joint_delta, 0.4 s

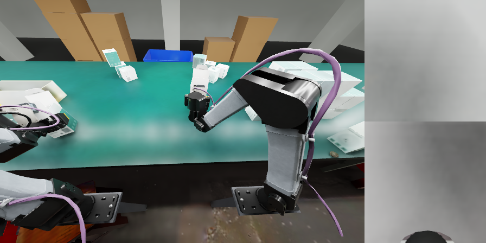R joints 36 123 55 58 48 5, 472 -119 111, 97 -21 -11, -21 -98 4, 81. L joints 50 102 35 45 25 7, 328 598 91, 85 38 -35, 42 -91 4, 84. Camera -12 -5 466, 64 -4 -76, -4 -100 2

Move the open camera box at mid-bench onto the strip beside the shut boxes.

R471360375505564503494 L388377469496414459495
